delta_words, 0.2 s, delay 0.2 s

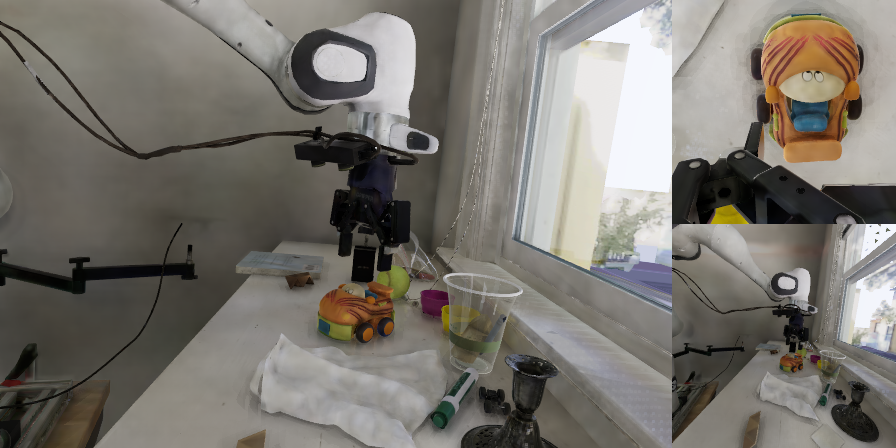R 52 142 614, -1 100 1, -60 -2 80, 88. Camera 240, 1 14 99, 100 -8 0

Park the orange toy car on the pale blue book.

R right 6 near 6 tipnear 1 ccw 1 tipright 1 open 1
